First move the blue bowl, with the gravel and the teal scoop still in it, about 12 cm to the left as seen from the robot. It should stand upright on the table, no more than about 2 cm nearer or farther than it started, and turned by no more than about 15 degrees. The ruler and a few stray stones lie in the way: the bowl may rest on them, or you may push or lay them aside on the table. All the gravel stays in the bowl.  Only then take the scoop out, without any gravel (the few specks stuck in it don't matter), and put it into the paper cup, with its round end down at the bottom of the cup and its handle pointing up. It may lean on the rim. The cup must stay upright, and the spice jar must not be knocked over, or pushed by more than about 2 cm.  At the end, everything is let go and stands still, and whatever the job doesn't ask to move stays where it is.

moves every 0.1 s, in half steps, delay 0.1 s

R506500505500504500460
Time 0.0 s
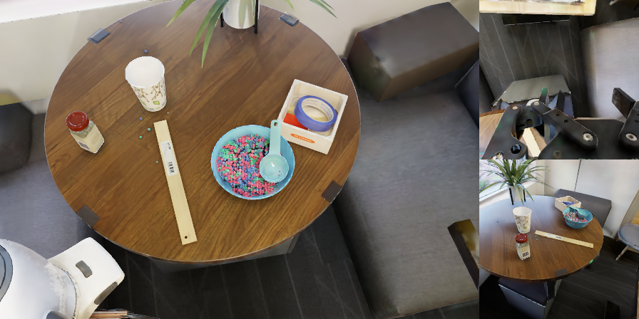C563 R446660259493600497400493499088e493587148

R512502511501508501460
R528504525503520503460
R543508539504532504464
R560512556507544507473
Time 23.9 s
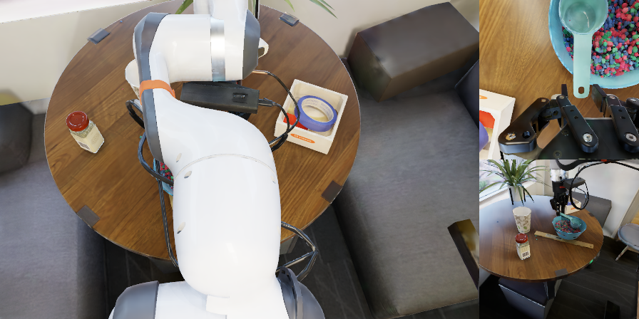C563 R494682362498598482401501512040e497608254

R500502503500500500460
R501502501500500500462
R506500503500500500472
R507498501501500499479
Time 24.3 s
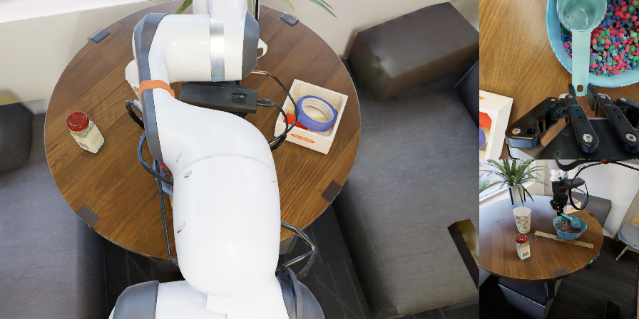C563 R493683362498598482401500512021e497608254

R507498501501500499479
R506498503501500499479
R506498503
R506498503
R504498501
R504498501
R501486501504500498490
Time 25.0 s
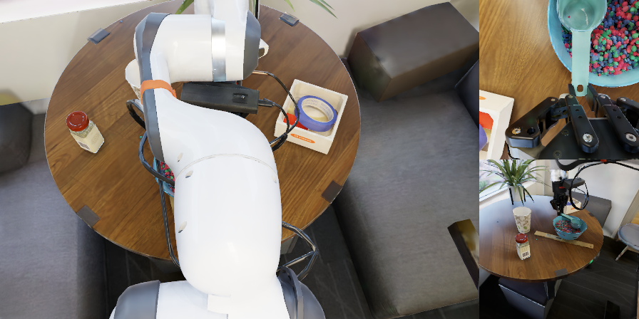C563 R493683362498598482401500512021e498607254

R501474501507500498490
R501440501515500498490
R501404499522500496490
R490372502534500495490
R479352503541500494490
R454364518546500493490
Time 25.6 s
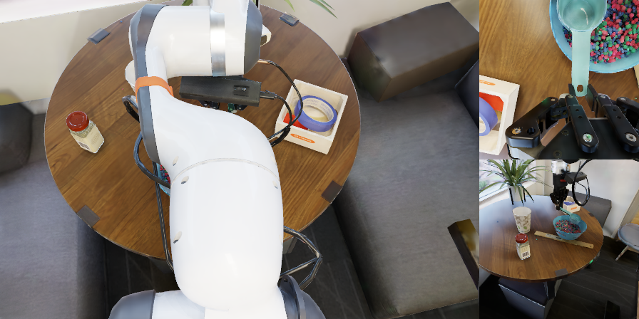C563 R494670367499600496401500512021e497602249

R434382532549502493490
R426412538545504492490
R430436536539504492490
R444452530532504491490
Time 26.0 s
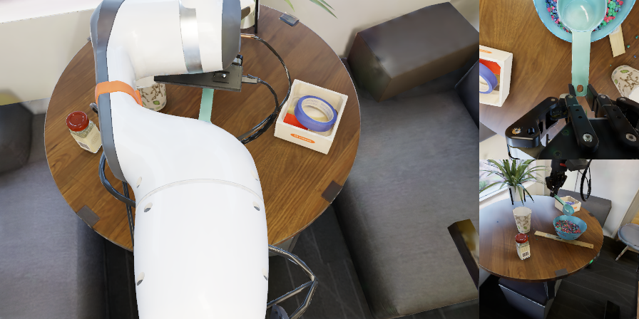C563 R486656373501599517401499512021e494595242

R459462522525504493490
R470464516522504493490
R474464511521502495490
R478464507518502495490
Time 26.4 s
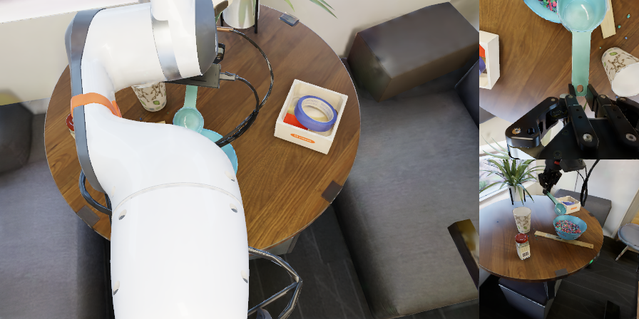C563 R480653379503596528401499513021e492593241

R477466501515502495490
R479468500514502496490
R481470497512504495490
R483470498512504495490
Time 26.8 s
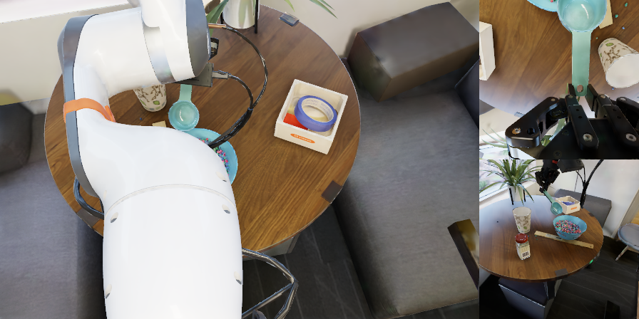C563 R477651382503594534401499512021e491593240

R483470498512502495490
R484470497511502497490
R488474492508502497490
R491476489507502495490
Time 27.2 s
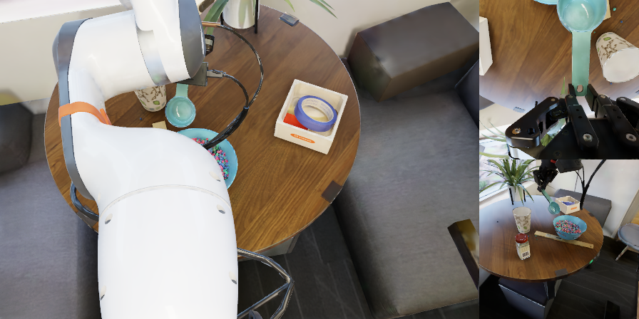C563 R476649383504593537401499513021e491593240

R492478488505502497490
R492478488505502497490
R492478488505502497490
R492478488505502497490
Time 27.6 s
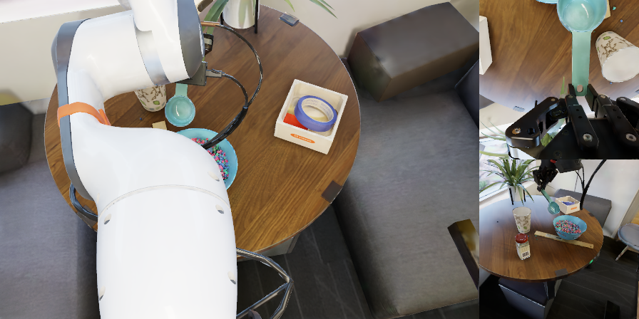C563 R475649383504592538401500513021e490592239

R495482488
R497488489
R501494493
R504500498
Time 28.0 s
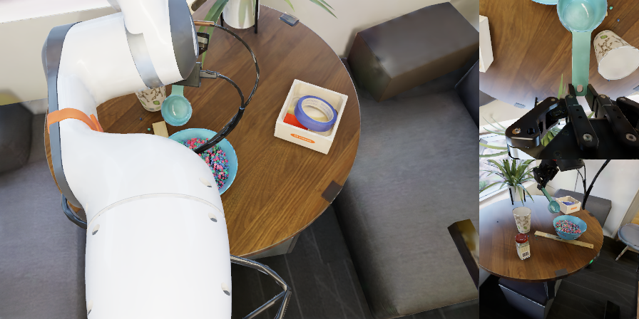C563 R474646382506592540401500513021e490591237

R503502503
R502504504
R499502504
R497500506
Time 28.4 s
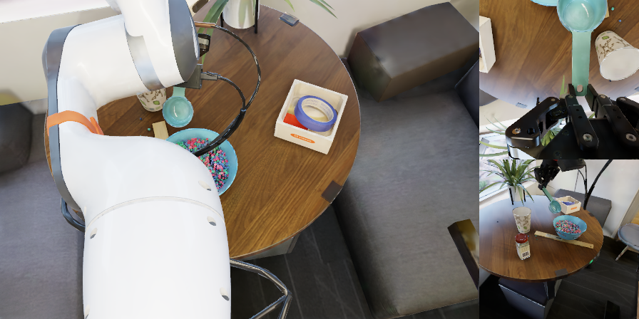C563 R475646381506592540401501514021e490590236

R497500506
R499500504
R499500504
R499500504
R499500504
R492494512504500501490
R485490519508500500490
R469476537517502499490
R453468552524502497490
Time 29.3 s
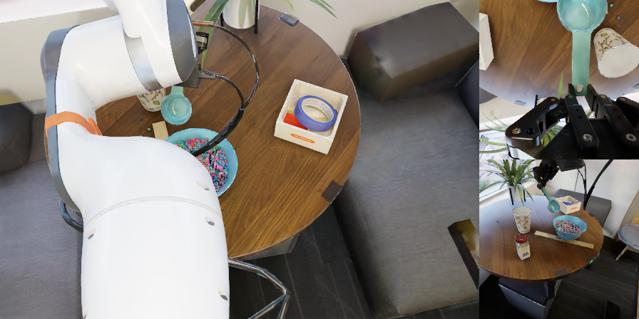C563 R473645383506590542401500513021e489590236

R459474546521502497490
R455472551523502499490
R453468558527502497490
R451464564530502497490
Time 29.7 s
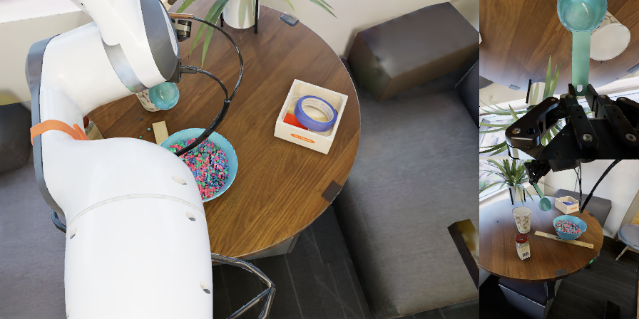C563 R466640389508584553401501514021e487591237

R445464567530502497490
R443462570532502497490
R458472556524502497490
R462486552523502499490
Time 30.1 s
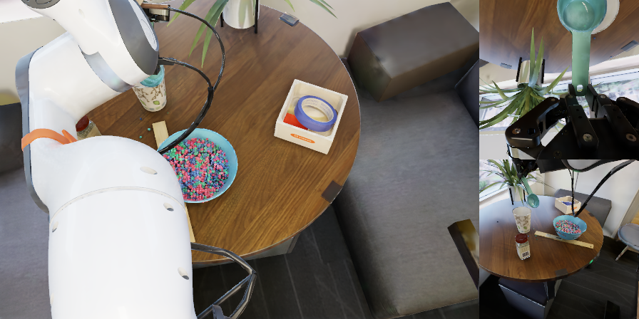C563 R458634397510574566401501514021e484593240

R466496550523502499490
R475520540521502500490
R482542529517502499490
R494560516513502501490
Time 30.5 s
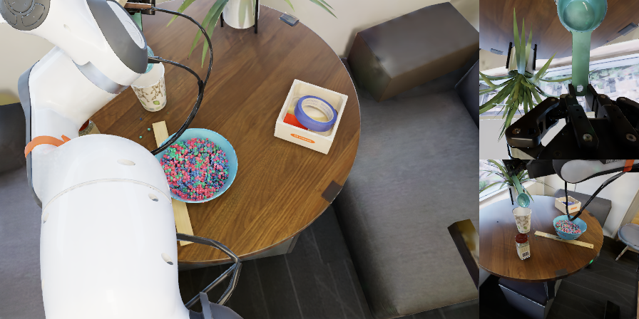C563 R452634403511566574401500514021e481596242

R500570506508502500490
R505576497506502500490
R505578494
R505580494
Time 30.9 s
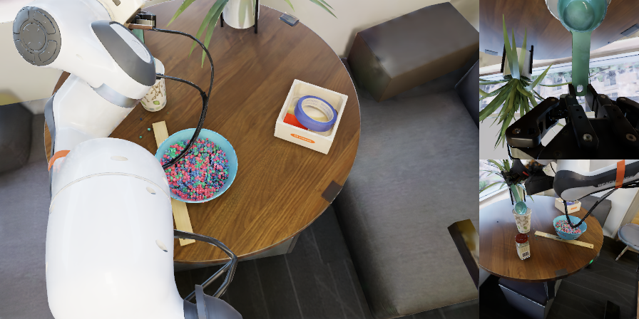C563 R451644404511562578401500514021e480597244

R505574494
R505560497
R505550497
R505542497
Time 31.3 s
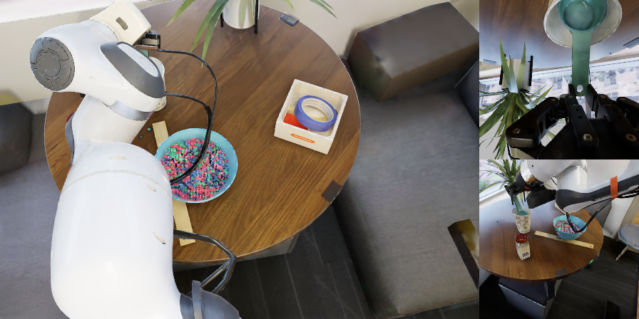C563 R451655404511562578401500514021e479599246

R504536498
R504532498
R504528498
R504526498
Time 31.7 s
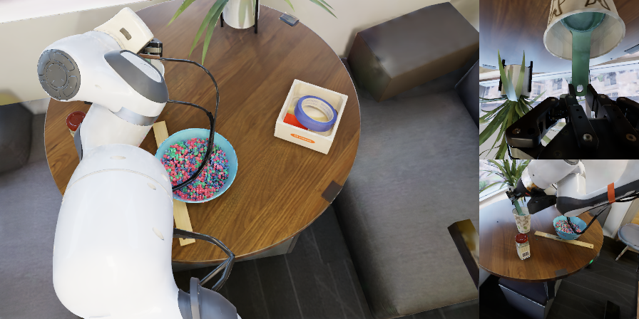C563 R451659404511562578401500514021e479600246

R504522498
R504522498
R504524498
R504518498
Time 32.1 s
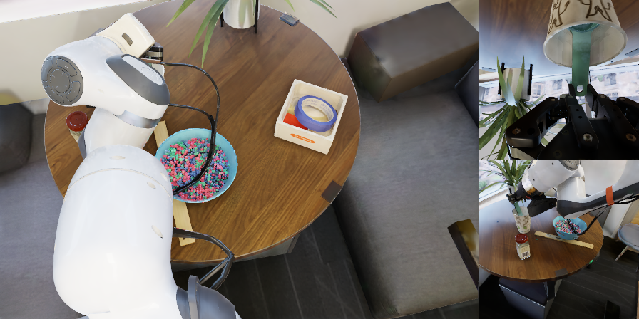C563 R451662404511562578401500514021e478600247

R504514498
R504508498
R504506498
R504506498
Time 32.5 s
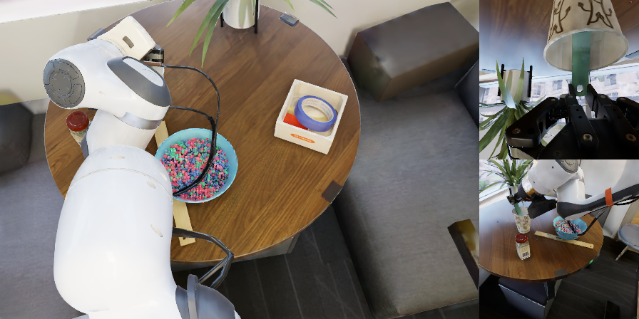C563 R451663404511562578401500514021e478601247

R504506498
R504506498
R503504500
hold
hold
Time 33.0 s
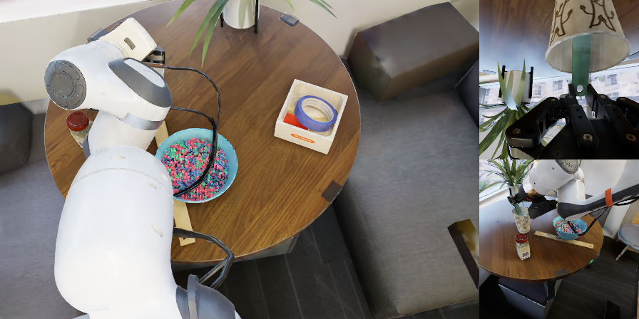C563 R452664403512562578401500515021e478601247

hold
R500500500500500500521
R500500500500500500521
R500500500500500500521
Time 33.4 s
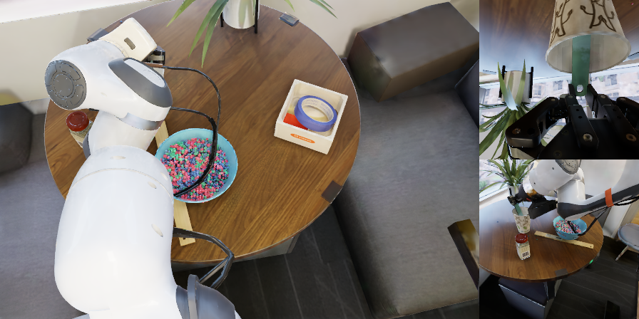C563 R452664403512562578401500515024e478601247

R500500500500500500514
R500500500500500500506
hold
hold
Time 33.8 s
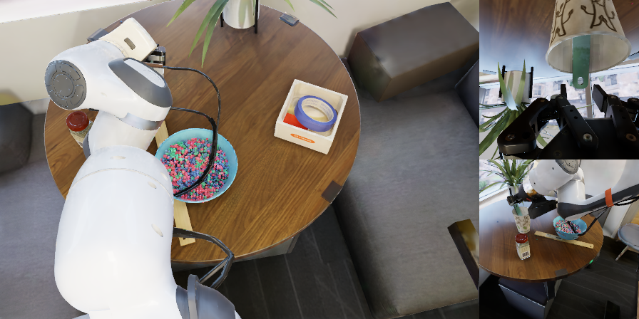C563 R452664403512562578401500515042e478601247

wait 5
R500490494500500500528
R498480487500500500528
R496452469500500500526
R495424452500500500517
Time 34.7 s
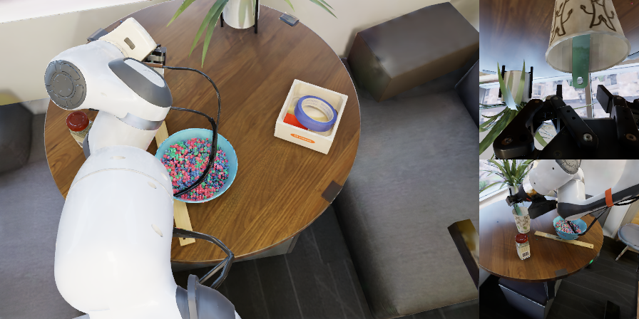C563 R451663403511562578401500515057e478600247

R494410438500500500509
R496408429
R499432432494502497500
R502456440491502498500
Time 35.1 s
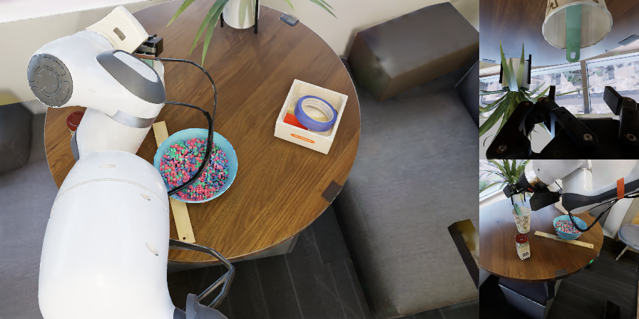C563 R450650399510559580401498514070e479595241

R503480455490502496500
R504496466490502496500
R504502474490502496500
R504504477491502498500
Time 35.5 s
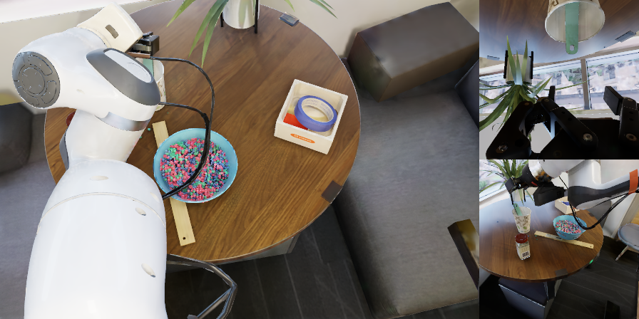C563 R449646396510559580401498515070e480592237

R505502480491502498500
R503498481493500496500
R502496483493500496500
R504496487
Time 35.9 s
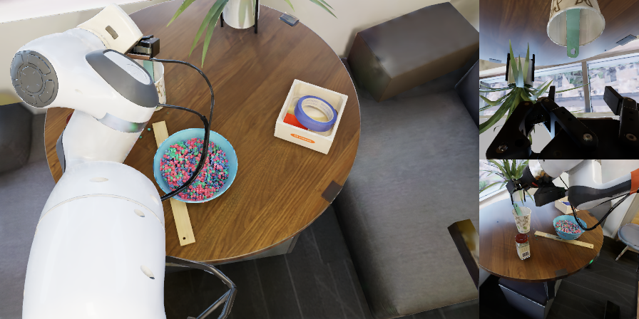C563 R450647394511561579401499515070e480591236

R504498493
R504500498
R503502503
R502502504
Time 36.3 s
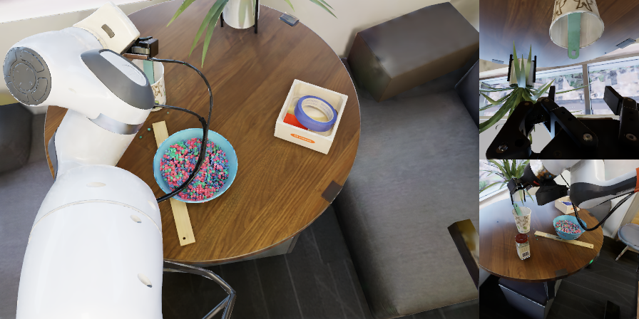C563 R450646392512562577401500515070e480590235

R502502504
R500500506
R499500504
R499500504
